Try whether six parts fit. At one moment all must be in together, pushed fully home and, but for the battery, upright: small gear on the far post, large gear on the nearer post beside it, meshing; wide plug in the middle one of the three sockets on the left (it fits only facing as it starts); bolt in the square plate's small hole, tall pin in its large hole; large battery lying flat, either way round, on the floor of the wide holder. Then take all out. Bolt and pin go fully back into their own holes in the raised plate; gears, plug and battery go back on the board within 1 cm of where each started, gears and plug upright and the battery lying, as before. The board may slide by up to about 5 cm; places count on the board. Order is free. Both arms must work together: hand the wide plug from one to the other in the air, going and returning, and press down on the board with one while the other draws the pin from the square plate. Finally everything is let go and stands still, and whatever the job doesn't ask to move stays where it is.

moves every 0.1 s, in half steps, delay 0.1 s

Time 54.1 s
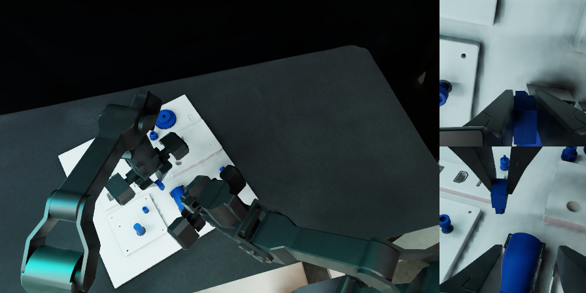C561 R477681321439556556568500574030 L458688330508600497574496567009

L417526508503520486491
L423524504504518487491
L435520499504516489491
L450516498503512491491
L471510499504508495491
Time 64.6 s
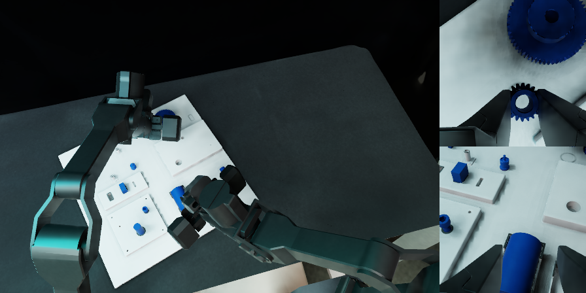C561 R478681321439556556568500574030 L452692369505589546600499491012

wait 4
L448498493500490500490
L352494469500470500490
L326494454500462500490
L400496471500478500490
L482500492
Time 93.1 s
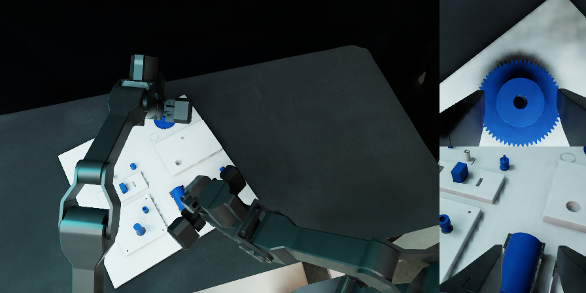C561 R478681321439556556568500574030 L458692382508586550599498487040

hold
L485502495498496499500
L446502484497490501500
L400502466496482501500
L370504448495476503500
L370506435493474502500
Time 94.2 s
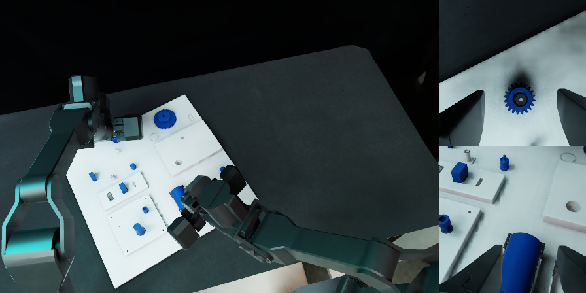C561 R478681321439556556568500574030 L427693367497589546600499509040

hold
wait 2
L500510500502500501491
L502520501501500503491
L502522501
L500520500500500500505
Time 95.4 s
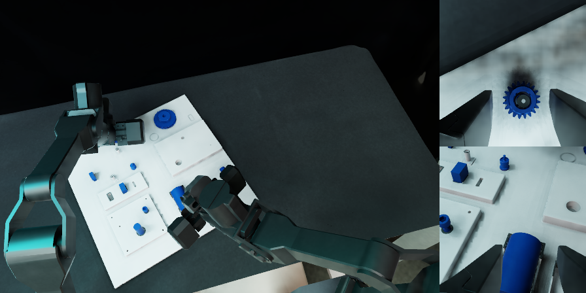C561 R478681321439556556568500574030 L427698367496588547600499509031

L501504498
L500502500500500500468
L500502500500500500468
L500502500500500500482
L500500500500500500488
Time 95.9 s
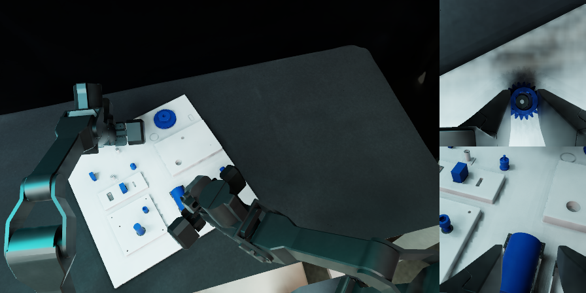C561 R478681321439556556568500574030 L427698367497588547600499509012

L500502500498500499488
L500500500500500500488
L498494499
L498486499
L498482499
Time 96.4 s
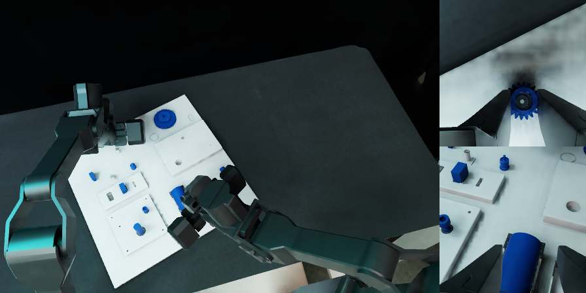C561 R478681321439556556568500574030 L427698367497588547600499509012

L499478502
L499474502
L500470500
L502466501
L500478500
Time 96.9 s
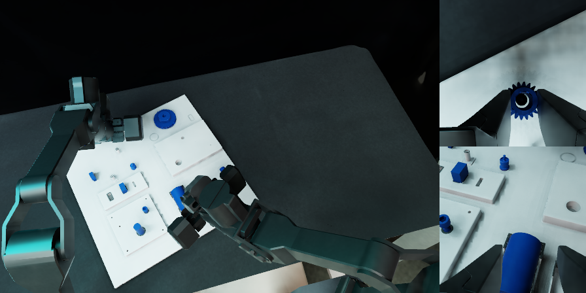C561 R478681321439556556568500574030 L427693367496588547600499509012

L500490500
hold
hold
L550506508498512499490
L647522516498532499490
L678528510500536500490
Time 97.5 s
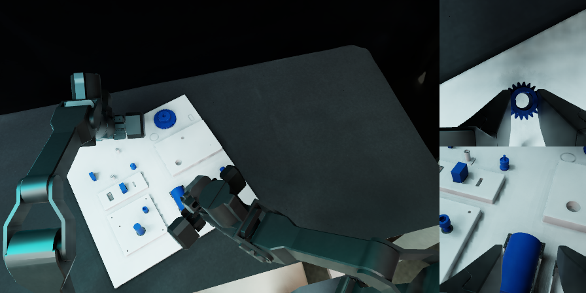C561 R478681321439556556568500574030 L433692368499589546600499504012

L607516502500522500490
L519502500
L491498503
hold
hold
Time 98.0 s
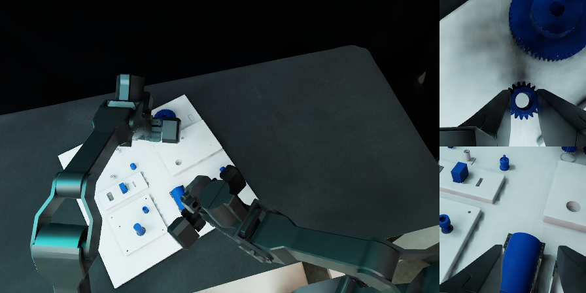C561 R478681321439556556568500574030 L451695369505589546600499491012

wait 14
L500504500
L502510501
L501516498
L503518499498498499490
L502514501
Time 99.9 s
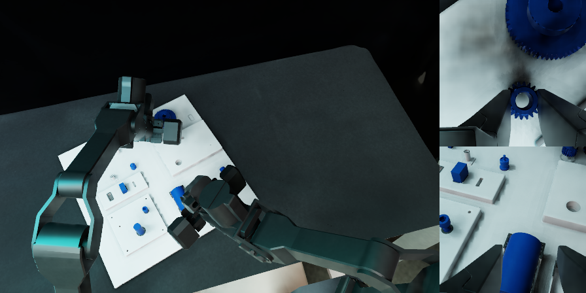C561 R478681321439556556568500574030 L452697369505589546600499490012

L500510500
L500506500
L500506500
L500504500
hold
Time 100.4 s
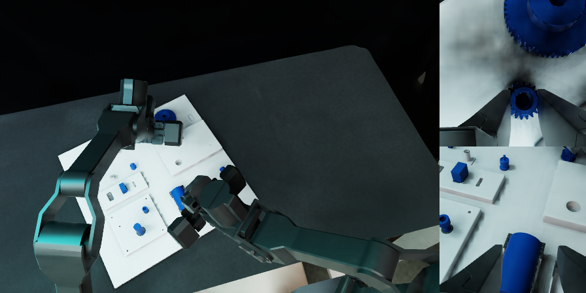C561 R478681321439556556568500574030 L452698369505589546600498491012

L498500499500500500514
L500502500498500499513
L498502499500500500512
hold
hold
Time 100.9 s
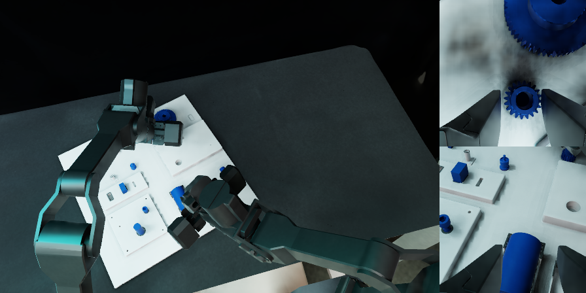C561 R478681321439556556568500574030 L452699368505589545600498491022

hold
hold
L500488500
L500482500
L500474500500500500505
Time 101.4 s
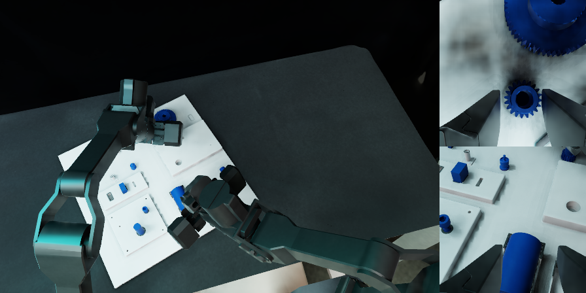C561 R478681321439556556568500574030 L452698368505589546600498491023

L500470500500500500505
L500470500
L500476500
L500486500
hold
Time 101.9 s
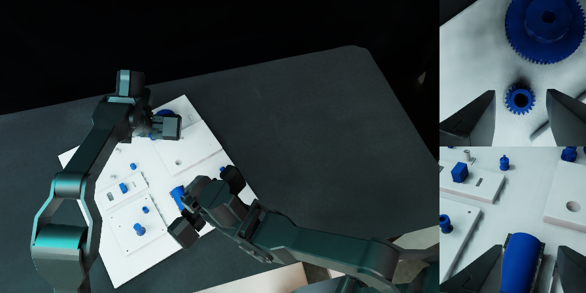C561 R478681321439556556568500574030 L452691369505589546600498491028

hold
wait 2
L494502492496496499500
L480508466485484495500
L461516434472468490500
L448518404462454487500
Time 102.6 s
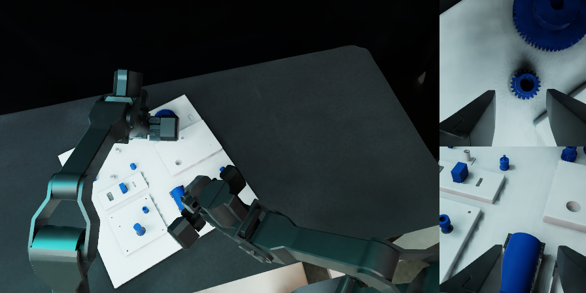C561 R478681321439556556568500574030 L449692364504592540600496498028

L445514387455446489500
L450506380454444491500
L458498387458446494500
L466498406465456497500
L482498441480472497500
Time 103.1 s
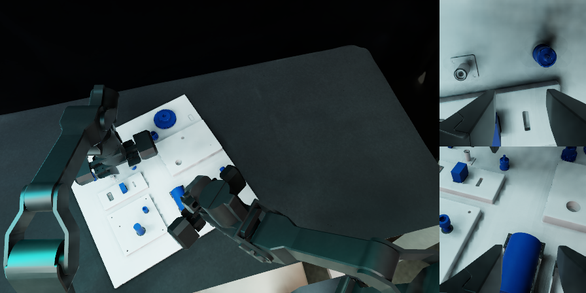C561 R478681321439556556568500574030 L438692338501600506590497544028

L494498475492488499500
L500500494
hold
hold
hold
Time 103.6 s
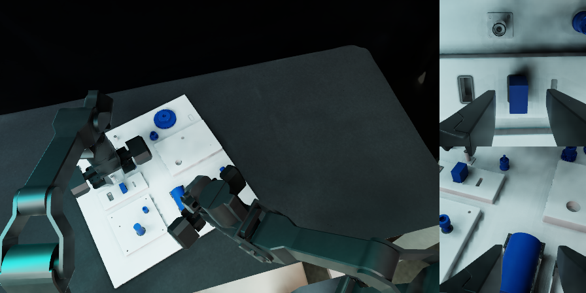C561 R478681321439556556568500574030 L436691333501600500585500552028

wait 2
L499512502
L499522502
L498520499
L499518497
L498518499
L498520499
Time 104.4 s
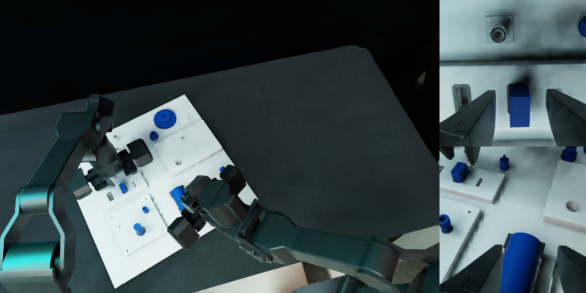C561 R478681321439556556568500574030 L436695333501600500585500552028

L498518499
L499512497
L499508497
L499506497
hold
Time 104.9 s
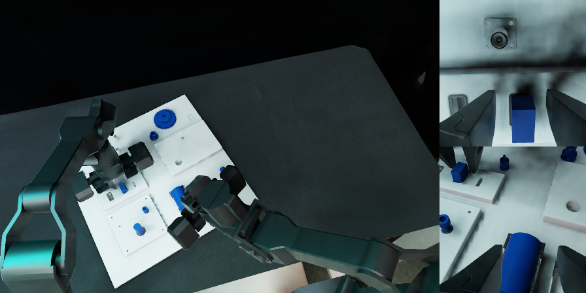C561 R478681321439556556568500574030 L436698333501600500585500552028

hold
L500502500500500500472
L500502500500500500472
L501502498500500500486
L501502498500500500491
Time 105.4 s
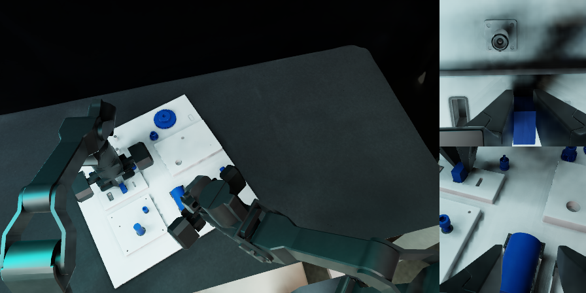C561 R478681321439556556568500574030 L436699333501600500585499552009

L501502498500500500491
L500500500500500500491
L500492500
L498486499
L500482500
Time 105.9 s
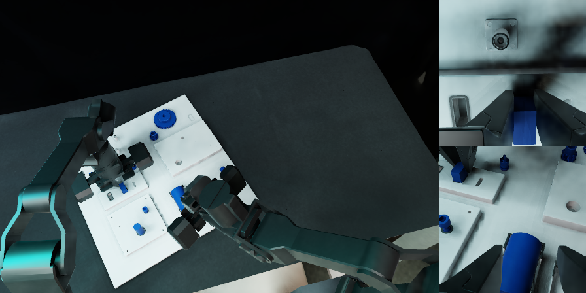C561 R478681321439556556568500574030 L436698333501600500585500552009

L498480499
L498476499
L499470502
L501480503
L501490503
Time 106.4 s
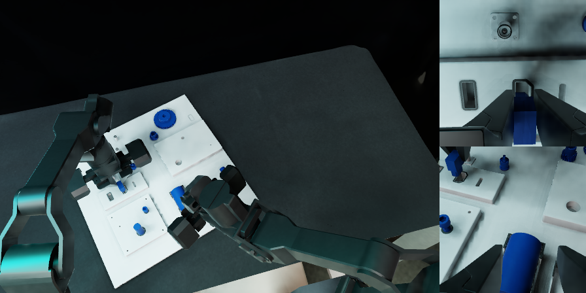C561 R478681321439556556568500574030 L436693333501600499585500552008

hold
hold
L508496503
L531490502501494498492
L561482501501486498492
L585478497500480500492
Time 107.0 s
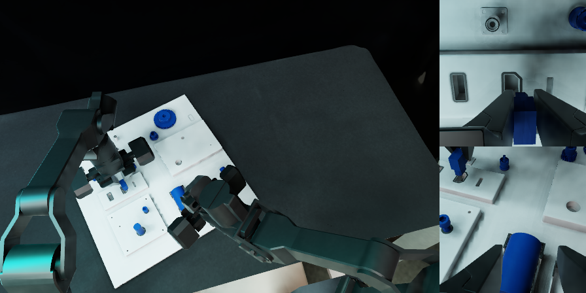C561 R478681321439556556568500574030 L439692333501600499584500554008

L600474492502476501492
L604472485503474499491
L600472479501476498492
L590476478501478498492
L571478477500484500492
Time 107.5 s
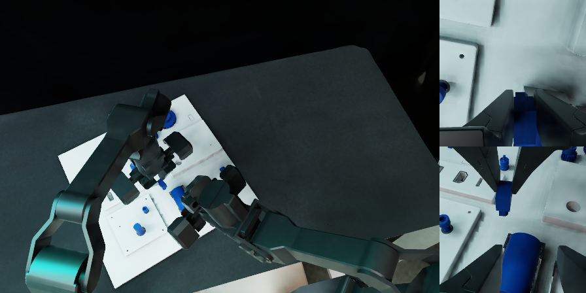C561 R478681321439556556568500574030 L463686330500600500572500570008

L545486486500490500492
L516494495
hold
hold
hold
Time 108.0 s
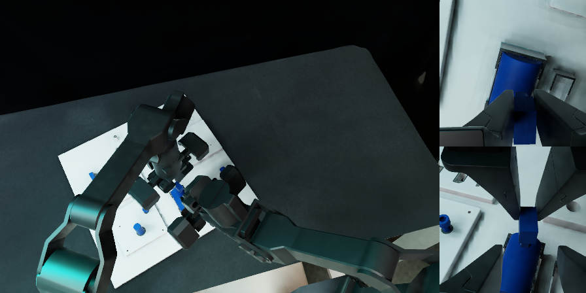C561 R478681321439556556568500574030 L471684327500600499567501574008

hold
R496504505
R494508506
R492508506
R496506505
R494504504
R494506504497500501500
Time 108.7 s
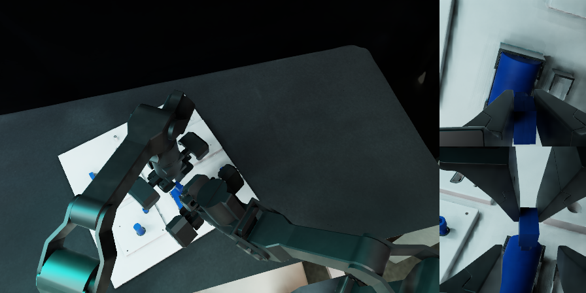C561 R477683322439556557568500573030 L471684328500600500567500574008

R494506504
R496506505
R497504503
R494504504
R494506504
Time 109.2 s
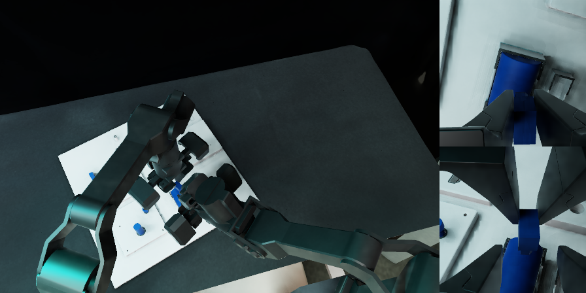C561 R475684323439556556568500573030 L471684328500600500567500574008

R494506504
R492504504
R492504504
R492504504
R494502504
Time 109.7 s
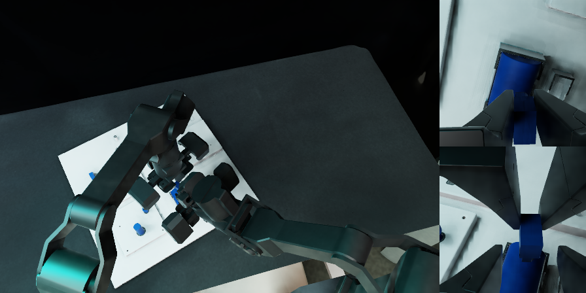C561 R474685325439556556568501573030 L471684328500600500567500574008

R497502503
hold
hold
R498500499500500500470
R498500499500500500470
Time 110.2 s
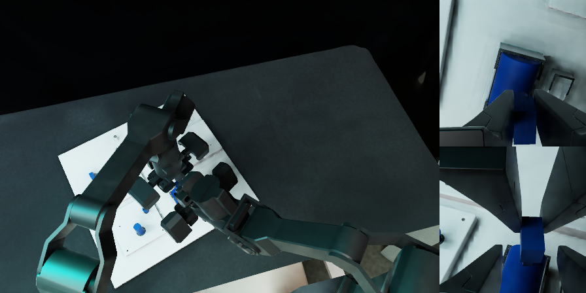C561 R473685325439556556568501573023 L471684328500600500567500574008

R500502500500500500485
R500500500500500500492
R500502500500500500492
R499500502500500500492
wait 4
L500500500500500500520
L498498499500500500520
L501500498500500500518
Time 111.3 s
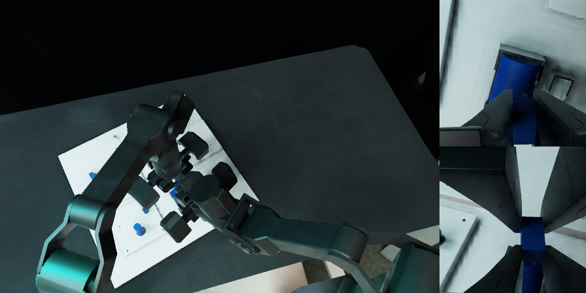C561 R473685325439556556568501573009 L471684328500600500567500574020

hold
hold
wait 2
L497488503
L494476504
L494482504
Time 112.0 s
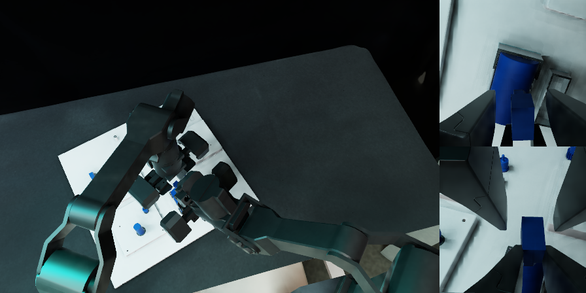C561 R473685325439556556568501573009 L471682328500600500567500574028

L495484503
L494478504
L497482503
L497494501
hold
